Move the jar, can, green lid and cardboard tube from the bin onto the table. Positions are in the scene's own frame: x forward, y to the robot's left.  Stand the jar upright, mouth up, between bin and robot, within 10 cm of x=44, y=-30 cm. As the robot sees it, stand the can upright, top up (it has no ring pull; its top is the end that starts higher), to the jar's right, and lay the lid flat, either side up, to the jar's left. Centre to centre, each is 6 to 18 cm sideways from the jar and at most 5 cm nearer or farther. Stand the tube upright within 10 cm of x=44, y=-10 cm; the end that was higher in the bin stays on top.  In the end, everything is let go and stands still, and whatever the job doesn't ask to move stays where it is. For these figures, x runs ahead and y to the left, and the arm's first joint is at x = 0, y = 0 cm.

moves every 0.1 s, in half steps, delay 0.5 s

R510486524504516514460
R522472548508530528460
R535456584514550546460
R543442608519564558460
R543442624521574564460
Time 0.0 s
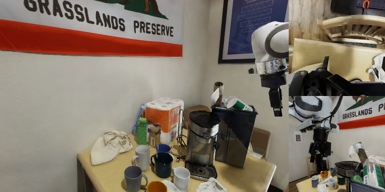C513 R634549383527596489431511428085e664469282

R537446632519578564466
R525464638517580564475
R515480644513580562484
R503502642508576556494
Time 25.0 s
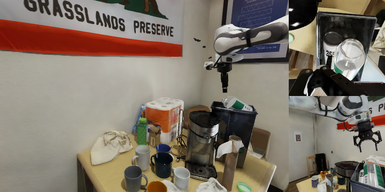C513 R617538453521597513541479589076e640486331

R506526506498506494500
R510554514498510488500
R514570518498510488500
R518576520500510488500
R518564520502508490500
R518548520506506494500
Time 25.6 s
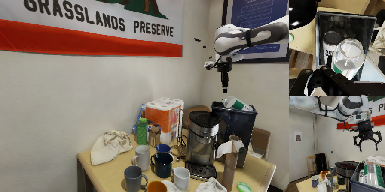C513 R617537453521597513541479589076e640487331

R514528516508504494500
R512514510508504496500
R508506508508502496500
R508504508508502496500
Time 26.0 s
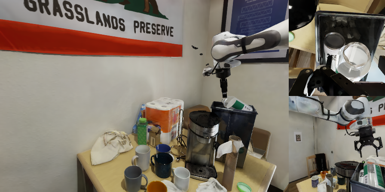C513 R618547453524597508543482588076e639489334

R508504506508502496500
R508504506508502496500
R506504502506502496500
R504500496
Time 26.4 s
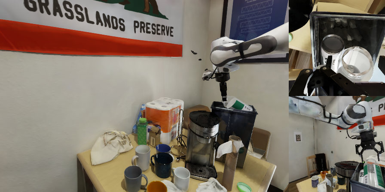C513 R619551455525596508544482588076e638490335

R500496494
R500494494
R500496496
hold
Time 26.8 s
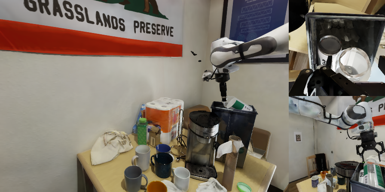C513 R620552456526596510544479587076e638490335

hold
hold
hold
hold
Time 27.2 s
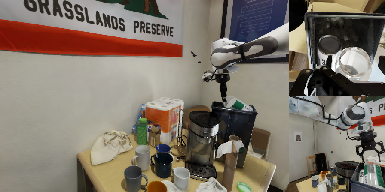C513 R620551456527596511544477587076e638489334

hold
R498500504500500500460
R498500504500500500460
R498500504500500500460
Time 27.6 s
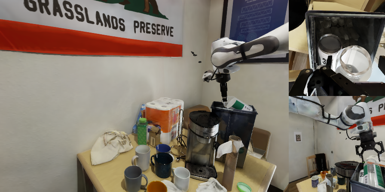C513 R620551455527596511544477587076e639489334

R498500504500500500460
R498500504500500500460
R498500504500500500460
R498500504500500500460
R498500504500500500460
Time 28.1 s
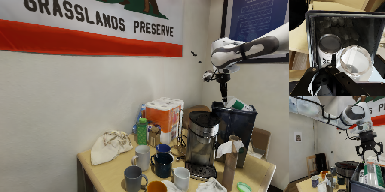C513 R620551455527596511544477587059e639489334

hold
hold
hold
hold
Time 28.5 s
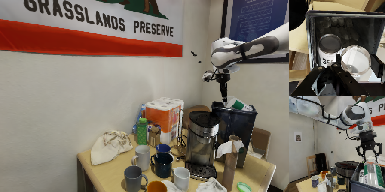C513 R620551455527596511544477587050e638489334

R500478502
R502454500
R498428492500500508490
R496410484500498512490
R480384462502496536490
R465360440505492560490
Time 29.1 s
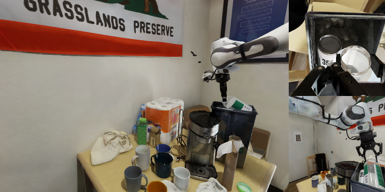C513 R620551456527596511544477587050e638489334

R465354416507490574490
R469358400509490580490
R483402380507496576490
R491446362503502572490
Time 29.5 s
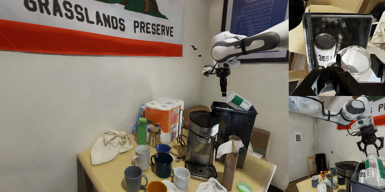C513 R619542457525596514545476586050e639488333

R505504340499508568490
R516542322495514566490
R532586320497518558490
R546616322498520550490
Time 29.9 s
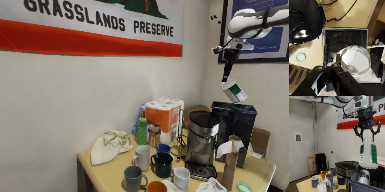C513 R613520451490598519550488586050e647480324

R553648342504520540490
R555666360508518534490
R555680386514514524490
R555684404518512518490
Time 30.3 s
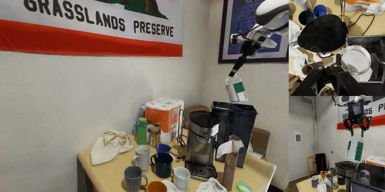C513 R613516435460589520555506583050e656471304

R553684424520510512490
R549684438522510508490
R548682448522508506490
R548684456522508502490
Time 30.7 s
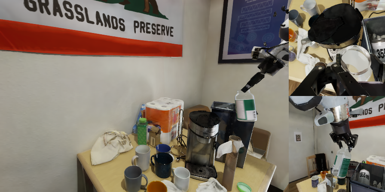C513 R620535418446581525560516578050e662469284

R550688464520508500490
R552692470520508496490
R546676474516506494490
R542660480512506492490
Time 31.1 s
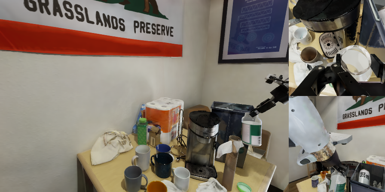C513 R628562411444575536563511577050e665469280

R528628484506504494490
R514600490
R508570496
R506552498
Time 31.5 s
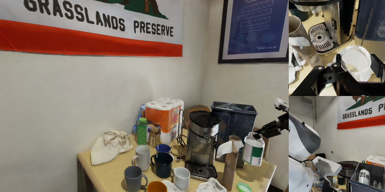C513 R634588407444569546566504575050e664469290

R506530496
R506516494
R506506492
R506502490
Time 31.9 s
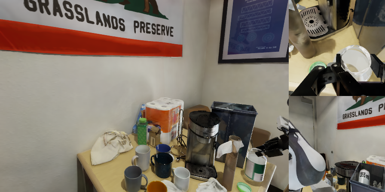C513 R637607405446569549567499575050e658471305

R506500488
R506502488
R504502486
R500504484
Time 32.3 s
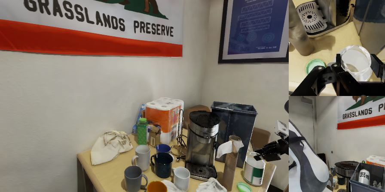C513 R638612406447569548566499575050e656473311

R498502486
R498500492
R498496496
R498494498
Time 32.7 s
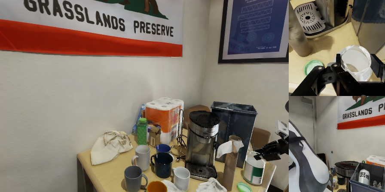C513 R638612407447569550567498574050e656473311

R498494498
R498494498
R498494498
R500494500
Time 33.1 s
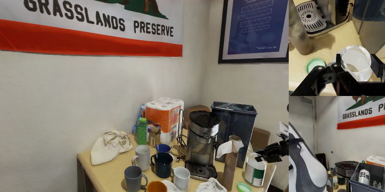C513 R638613405447569550567499574050e656473311

R500496500
hold
hold
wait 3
R502500500500500500514
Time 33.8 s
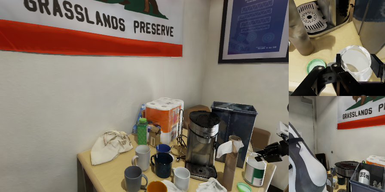C513 R638612405446568550567499574050e656473310

R502500500500500500509
R510480494500500500509
R516460488
R524436486
R530416486
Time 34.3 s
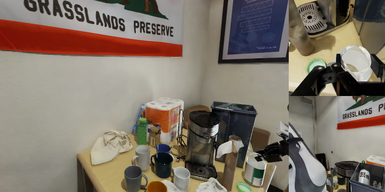C513 R638612405446568550567499574050e656473310

R536380494500500498500
R540352502
R542328512502498498500
R540316516
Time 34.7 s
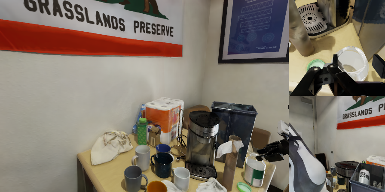C513 R639610405446568550567498574059e658472307

R530318530498498494500
R516324544492496490500
R493340572482490484500
R477360596474488480500
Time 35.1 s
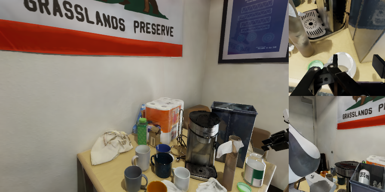C513 R643594405446569549565498576059e664470293

R459392620464486474500
R447422638456484468500
R437464651450480464500
R433494657448478464500
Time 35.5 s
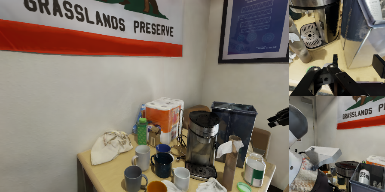C513 R648566410446569548563495577059e670470276

R431528653448478466500
R431546647450476466500
R433562631454478468500
R437566619460480470500
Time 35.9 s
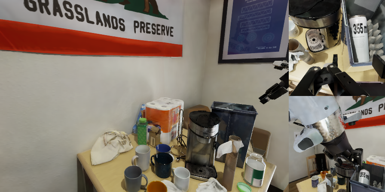C513 R641543421450579535556499583059e666469282

R447570596470486476500
R455578572476490480500
R474564548484494484500
R488544532490498488500
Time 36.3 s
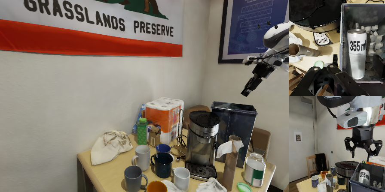C513 R630542437458590509545512589059e657473310

R498526520492500490500
R502516512494502492500
R502514510494502492500
R504518508494502492500
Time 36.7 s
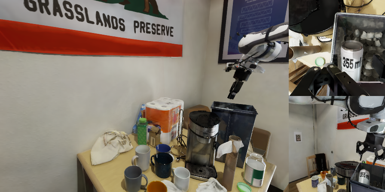C513 R621550448465594494539520590059e651485332

R502520510494502494500
R498516510
R498508508
R498500504
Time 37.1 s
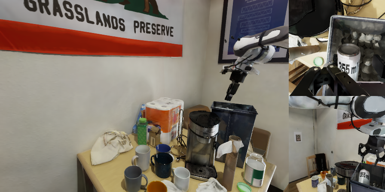C513 R620552450467594493538520590059e649488336

R500494500
R500492498
R500494496
R500498496
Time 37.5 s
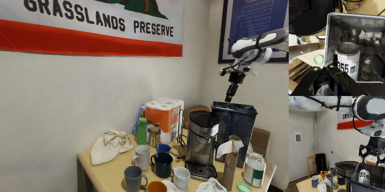C513 R621555451470595490540522589059e649490338

R500500494
R500500494
R500500494
R500500496
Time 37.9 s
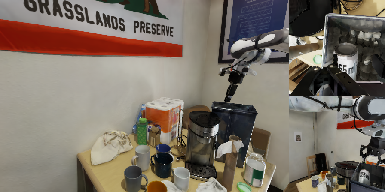C513 R621554452470595490540522589059e649491339

R500500496
R496514490504502508500
R492528484506504516500
R486544484508504518500
R480554486510504520500
R478552490510502516500
R478546494508502512500
R480534496506500510500
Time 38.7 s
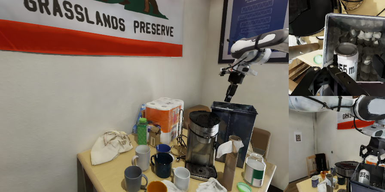C513 R621555452470595490540522589059e649491339

R482526500506500508500
R488516504508500506500
R492510506508500506500
R494508508508500506500
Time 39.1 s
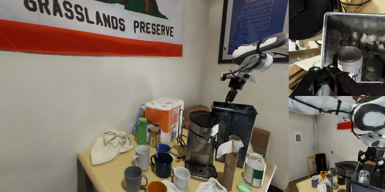C513 R619563450464593492541523588059e649488336

R496506510508500504500
R496506510508500504500
R496506510508500504500
R496506508506500504500
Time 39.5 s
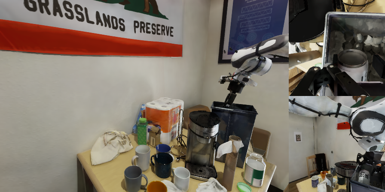C513 R617566449463592492540524588059e649488336

R500506506
R502504504
R504502504
R504500502
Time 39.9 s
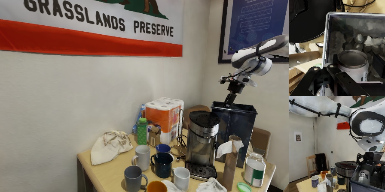C513 R617567449462592493540523589059e649487335

hold
hold
hold
R502502500500500500460
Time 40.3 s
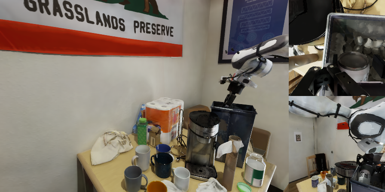C513 R616567450460592495539522589059e649487335

R502502500500500500460
R502502500500500500460
R502506500498500498460
R502506500498500498460
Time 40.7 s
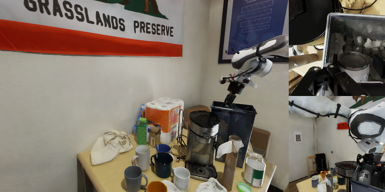C513 R616567450460592495540522589059e649487335

R502506500498500498460
R502506500
R502504500
R502504500
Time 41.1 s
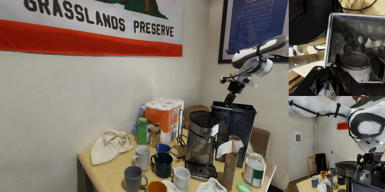C513 R616567450460592496540521589052e649487334

R502504500
R502482498500500500490
R500458494500500502490
R500414492502500506490
R500370490504500508490
R492334496516500522490
R480318502526502536490
R468318512542500556490
R460326522557500572490
R466348518565502575490
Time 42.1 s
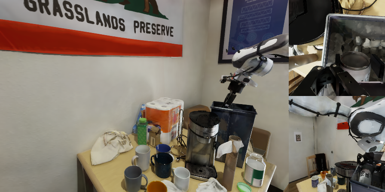C513 R617564450460592496540521589052e650486334

R474366506565504573490
R498384478559512559490
R518396458552518550490
R553406420544526536490
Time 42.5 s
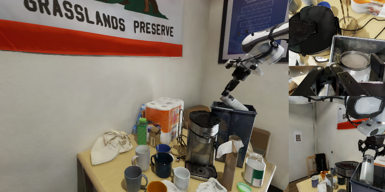C513 R614541454445583509537514592052e652482328

R583414389538534526490
R609432363530540514490
R621446345522542508490
R619478339520540504490
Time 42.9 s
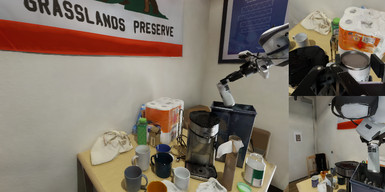C513 R613525460421552533538498593052e657477319

R613506343520538502490
R593548361522532500490
R577580379522526500490
R555614406522518500490
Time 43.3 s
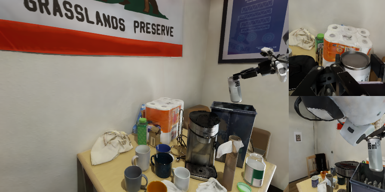C513 R628517451424536555554487583052e661471300

R543634428522514500490
R538646452518508504490
R534648470514504508490
R534648494508498516490
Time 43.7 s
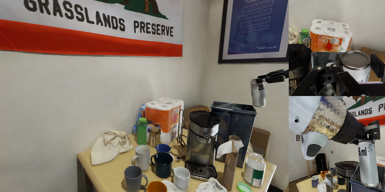C513 R647521433437531571569479570052e664469278

R536652514502496520490
R538658532496494526490
R540664546492492530490
R540668556488490532490
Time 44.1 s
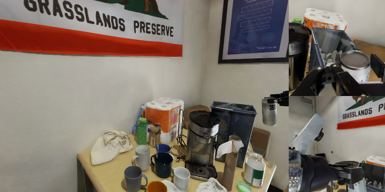C513 R656544422442525578574474563052e666470275

R541672564486488532490
R535662562488488526490
R527648558492488524490
R512614548496492518490
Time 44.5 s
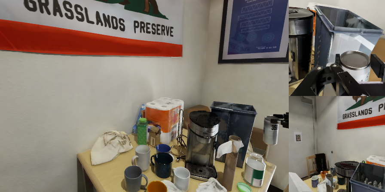C513 R661569419439519577575483564052e668471294

R502584542500494512490
R496548536504496510490
R494522532506498508490
R496500530508500506490
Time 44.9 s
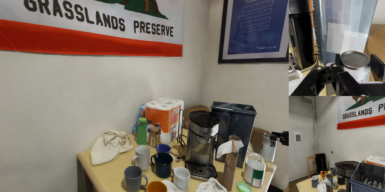C513 R667595422433517572573498568052e669481326

R496500524504502504490
R496500522
R494500520
R494500520
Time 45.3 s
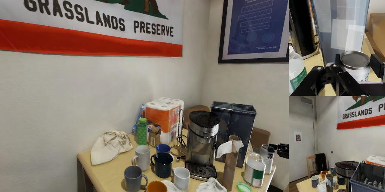C513 R668611424430516570571504570052e671494342

R494500520
R496500518
R498500512
R500500506
hold
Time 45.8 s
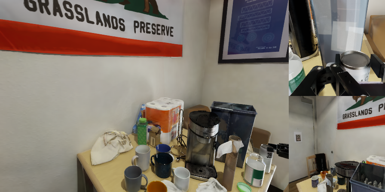C513 R669611425430515570571504570052e671495343

hold
hold
R502500500500500500533
R502500500500500500533
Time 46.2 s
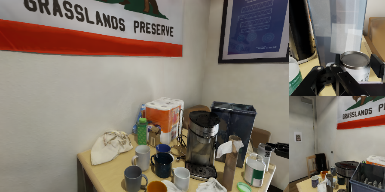C513 R668611427430513570571504570052e672496344

R514488486500500500533
R528472474500500500527
R540446460502500500518
R546422446502498500509
